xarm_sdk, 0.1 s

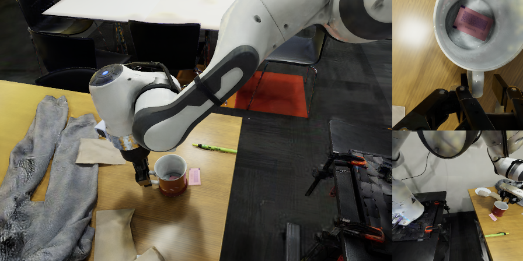R 707 64 70, -9 -1 -100, -45 89 4, 36. Camera 471 423 683, 17 -67 -72, -97 -25 0
arm.set_servo_cartesian([706.5, 63.5, 70.4, 177.9, -5.0, -153.0])
arm.set_gripper_position(353)

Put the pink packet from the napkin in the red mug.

arm.set_servo_cartesian([708.4, 62.5, 66.0, 178.9, -5.0, -152.9])
arm.set_gripper_position(348)
